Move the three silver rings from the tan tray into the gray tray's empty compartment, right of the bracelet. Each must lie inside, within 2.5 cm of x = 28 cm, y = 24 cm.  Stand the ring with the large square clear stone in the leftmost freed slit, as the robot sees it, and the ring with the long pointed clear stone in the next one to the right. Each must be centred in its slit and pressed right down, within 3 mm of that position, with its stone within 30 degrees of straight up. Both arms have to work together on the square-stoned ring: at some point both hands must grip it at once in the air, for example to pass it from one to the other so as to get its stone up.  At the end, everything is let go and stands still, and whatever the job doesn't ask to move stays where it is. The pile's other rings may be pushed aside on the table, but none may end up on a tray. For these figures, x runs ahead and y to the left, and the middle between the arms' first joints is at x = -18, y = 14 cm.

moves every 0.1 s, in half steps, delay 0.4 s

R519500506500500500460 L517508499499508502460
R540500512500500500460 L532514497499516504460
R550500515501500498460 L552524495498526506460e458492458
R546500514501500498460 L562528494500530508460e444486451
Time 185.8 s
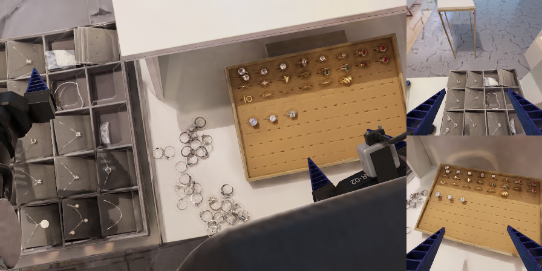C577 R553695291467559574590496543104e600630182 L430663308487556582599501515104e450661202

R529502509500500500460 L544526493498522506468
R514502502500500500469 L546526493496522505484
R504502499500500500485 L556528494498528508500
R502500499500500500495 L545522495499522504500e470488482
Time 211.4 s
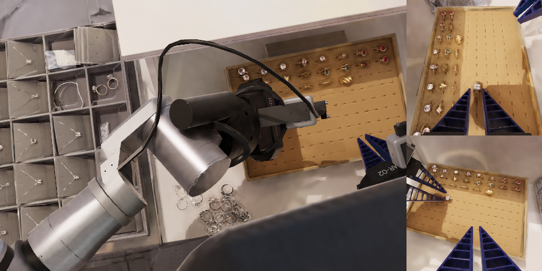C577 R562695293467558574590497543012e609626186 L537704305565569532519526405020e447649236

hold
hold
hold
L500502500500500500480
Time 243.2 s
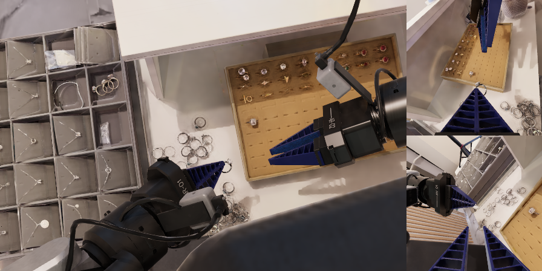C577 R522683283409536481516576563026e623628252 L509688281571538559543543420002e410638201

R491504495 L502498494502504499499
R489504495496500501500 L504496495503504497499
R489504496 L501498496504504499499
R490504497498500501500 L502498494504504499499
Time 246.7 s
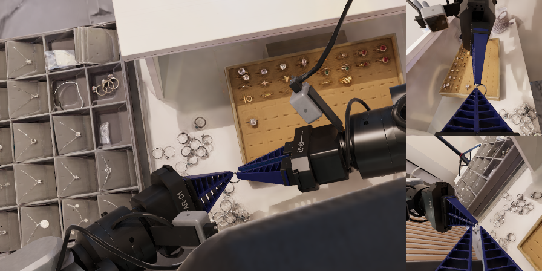C577 R511684278407536492522573565014e623631246 L511685277580530552534549420002e408635202

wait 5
L500500500501500498514
L500500500501500498508
L500500500500500500505
hold
hold
hold
hold
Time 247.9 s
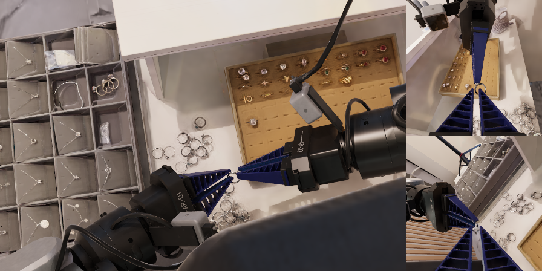C577 R511684278407536492522573565014e623631246 L511686277580530552534548420010e408635202

L482496490
L464490481
R503502505504496499490 L444498493
R506504508509494497490 L434506509
R505504510512494495490 L434514517
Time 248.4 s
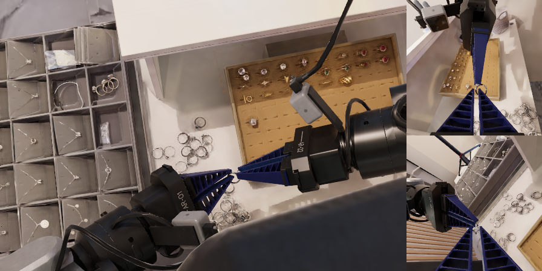C577 R511684278407536492522573565014e623631246 L510685277580530552534549420009e407635202

R509506513515492492490 L436516518
R509508517520488489490 L433516519
R508506515519488491500 L435516520
R510506516522486490500 L446512519
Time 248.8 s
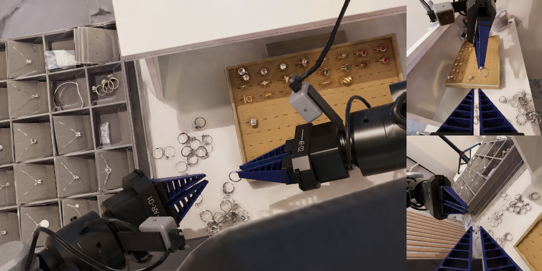C577 R512685278408538491522570568014e623630248 L500685276580529552534548419009e403629199

R513510519527484487500 L453510517
R500500500500500500500 L500500500
R500500500500500500500 L500500500
R505506506505498497500 L501496498
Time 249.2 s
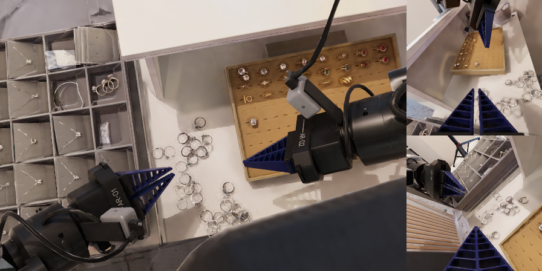C577 R515687282412547489520557580000e623628251 L487688279580529552534548419009e401625199

R502500507505498497500 L488504505
hold
hold
hold
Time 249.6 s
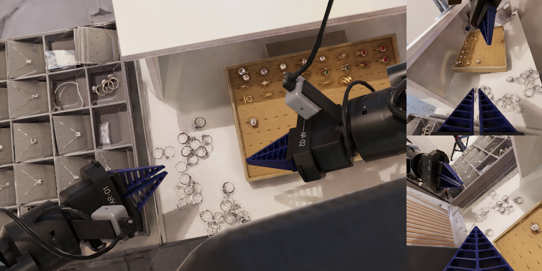C577 R516688283413549489520553582000e623627253 L485688279580529552534548419009e401624199

hold
R500504494498508499514
R502510488495514496511
R502520471487522494508
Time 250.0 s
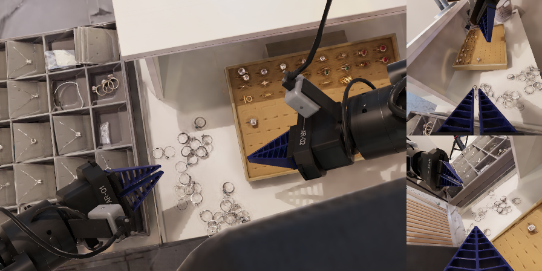C577 R516688283414550489520552583000e623626253 L485689280580530552534549420009e401624199

R502524467485530493500
R502526459483532493500
R502522461484530491500
R502522461486530491500
R502522461485532493500
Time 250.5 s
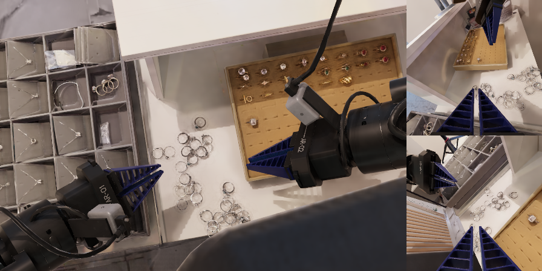C577 R516691281415552499533555576012e625625250 L485689280580530552534549420009e400624199

R501522463483532495500
R502522465483532493500
R504524468484534491500
R502524465483534493500
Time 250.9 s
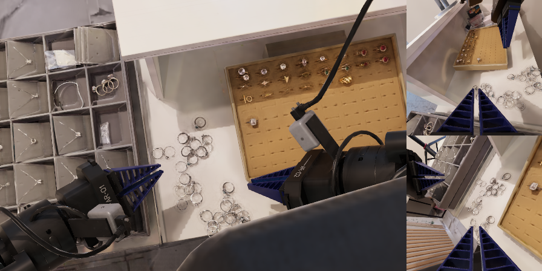C577 R517697274420559512553560560012e627625242 L485689280580530552534549420009e400624199

R504524466485534493500
R504524466484534491500
R504524468483532493500
R502520471487528494500
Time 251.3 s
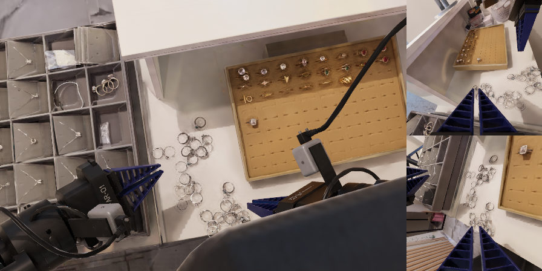C577 R518702267428565523568562539012e622634221 L485689280580530552534549420009e400624199

R503516476489520495500
R498514487492512498500
R495516496496506499500
R495516496
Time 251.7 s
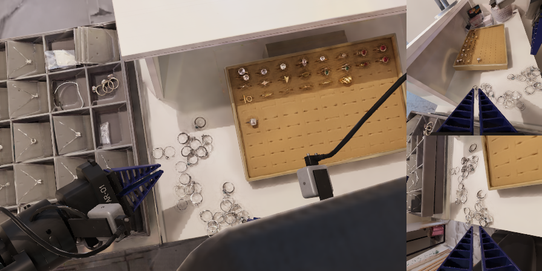C577 R518707261438572532578560516012e611637201 L485689280580530552534549420009e400624199

R496514499
R498512501500502500500
R496512501
R496512499498502499500
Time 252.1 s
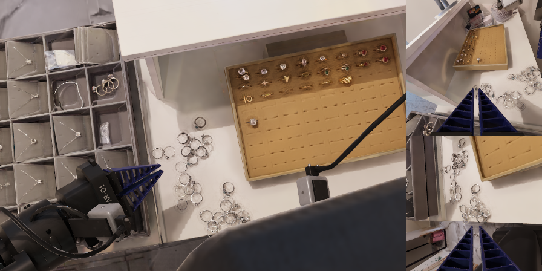C577 R518710259442574534580560507012e605638194 L485689280580530552534549420009e400624199

R498510499
R498506499
hold
hold
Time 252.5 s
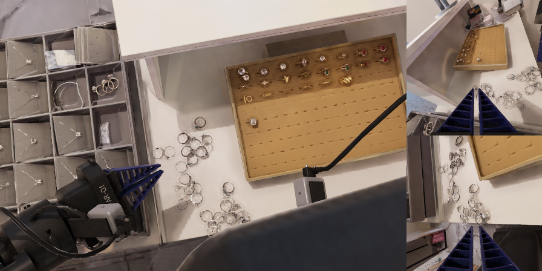C577 R517712259442574534580560506012e604639194 L485689280580530552534549420009e400624199

hold
hold
hold
hold
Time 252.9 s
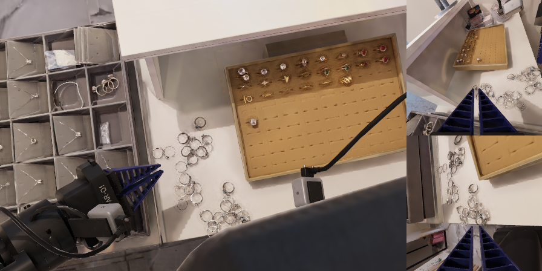C577 R517713259443574534580560505012e602640194 L485689280580530552534549420009e400624199

hold
R495508503501502498500
R488516507503502497500
R486518506
R488516505
R493510504
R495506503502500499500
R497504503
hold
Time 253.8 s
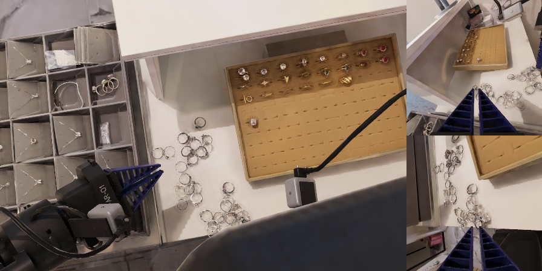C577 R515716260444575535581558505012e599642194 L485689280580530552534549420009e400624199

hold
hold
hold
hold
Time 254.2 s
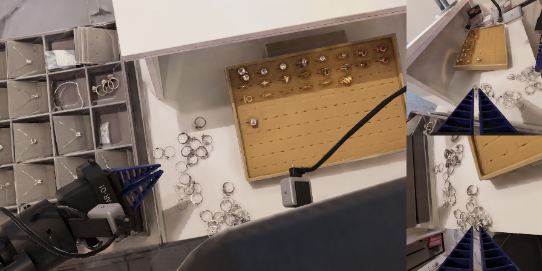C577 R514717261444575536581558505012e598643194 L485689280580530552534549420009e400624199

R500500500500500500489
R500500500500500500489
hold
hold
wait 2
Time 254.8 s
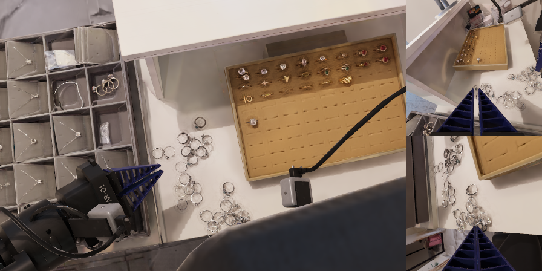C577 R514717261445575536582558506001e598643194 L485689280580530552534549420009e400624199

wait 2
R500490500
R502480499
R511466493
R520458489
R515474492
R505492497
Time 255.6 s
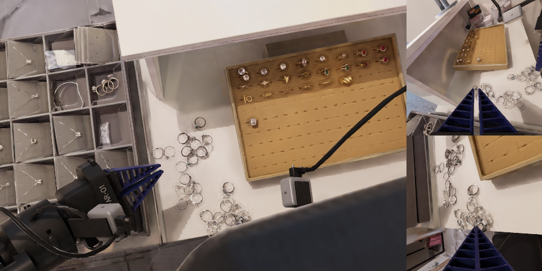C577 R514716261444575536581558506001e598642193 L485689280580530552534549420009e400624199

hold
hold
hold
R497496503506494500500
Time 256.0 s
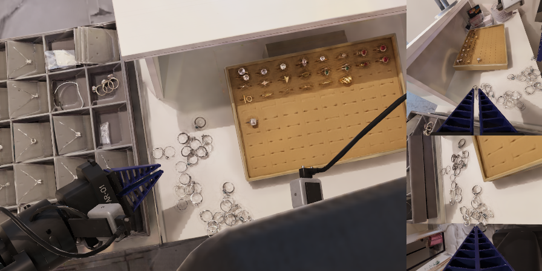C577 R516710259444575536581558506001e600639191 L485689280580530552534549420009e400624199

R494492506511488497500
R488488513520480496500 L502498501492498500515
R485484516526474496500 L506498502484494499515
R485484516526474496500 L513494500473488498508
R487484517527474494500 L515494498467486498500
R487484517527472494500 L517490499467486498500
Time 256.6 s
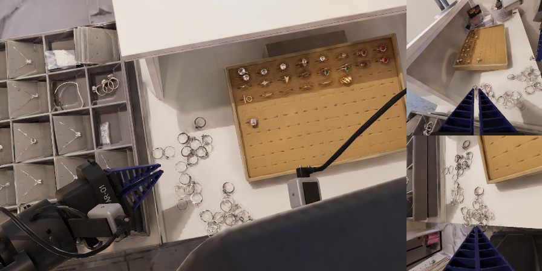C577 R515709260443573537582556514001e601639192 L484689280580530552535548419012e400623200

R485484516526472496500 L517490499467486498500
R484484518526474496500 L518490497465486498500
R485486516527474494500 L517492499465486498500
R485484514527472494500 L516492501467486498500
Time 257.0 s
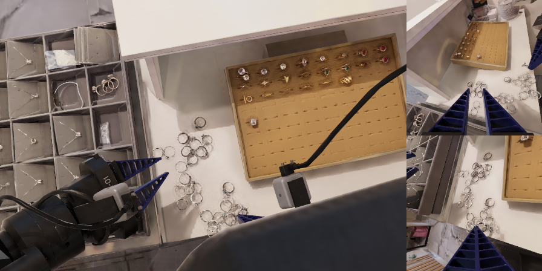C577 R513706264439568540579547540001e605640197 L486688281575540552543530415024e398618204

R485484514526472496500 L515492500466486500500
R487484517528472496500 L515490500465486500500
R487486517527472494500 L515490500466486500500
R487486517527474494500 L516492501466486500500
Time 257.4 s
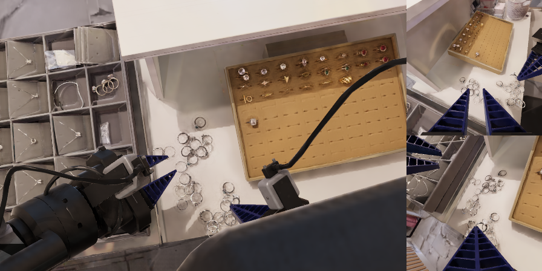C577 R510702267434563540570534562001e609641205 L489686281570552549554507416024e397611213

R485484516526474496500 L517492499467486498500
R485486514527472494500 L516492501467486498500
R485486516527472494500 L514494502466486500500
R485486516526474496500 L511494505466486500500
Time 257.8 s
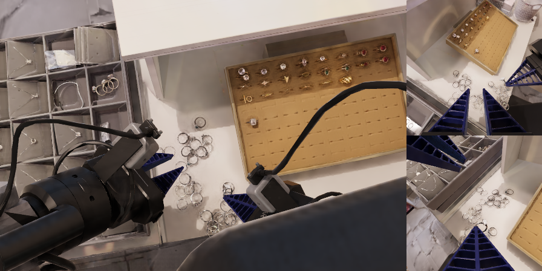C577 R507699271428558538557518580001e613641214 L491685281565564542564485424024e398603224

R487486515526474496500 L511492505466484500500
R488486513525474495500 L509494505468486501500
R490488514523478494500 L510494503473488500500
R491492510518482497500 L505498506481490500500e510502514
